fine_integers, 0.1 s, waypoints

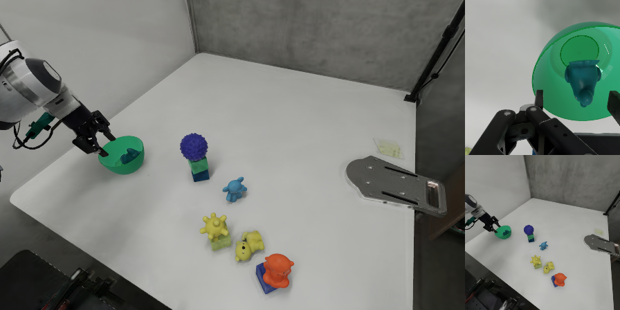R 530 328 130, 14 -28 -95, 90 44 0, 70. Camera 225 -302 661, 60 34 -73, 44 -90 -5
52961,32820,12965,15110,24361,-2406,6969

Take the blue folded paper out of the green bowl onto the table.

54795,33037,11652,15116,23840,-2407,7013
